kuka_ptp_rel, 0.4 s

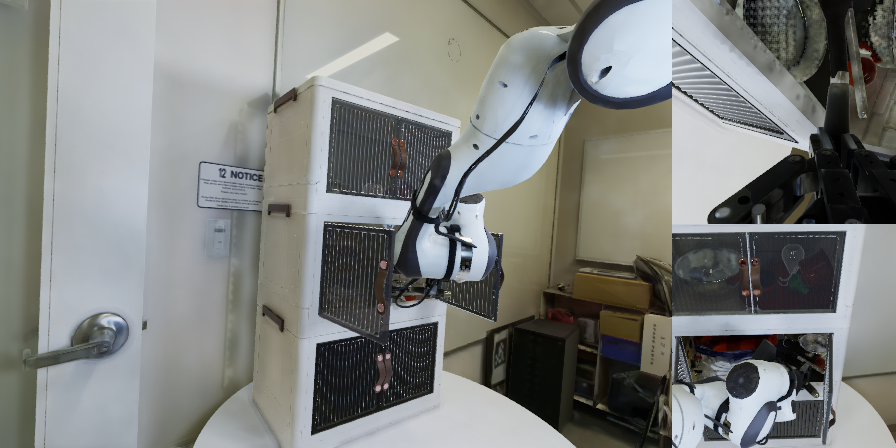R joints 44 47 -48 -116 55 183 102, 702 -142 347, 54 -42 -73, 43 -61 67, 10. Camera 143 555 536, 82 -57 -3, -57 -82 6

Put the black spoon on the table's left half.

PTP_REL {A1 0.39, A2 -7.03, A3 0.19, A4 -4.68, A5 0.30, A6 -1.69, A7 -1.55}
GRIP(0.0)
